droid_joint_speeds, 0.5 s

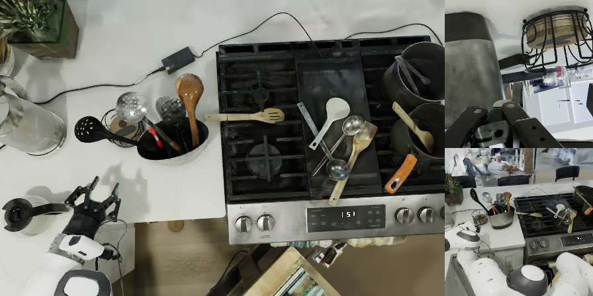R joints -95 -66 97 -107 4 142 87, 703 73 130, 48 -76 -44, 87 48 13, 52. Camera 422 -114 942, 16 -15 -98, -69 -73 0

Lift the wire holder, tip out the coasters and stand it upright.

[-0.25, -0.13, 0.12, 0.12, -0.01, 0.13, -0.05, 0.38]
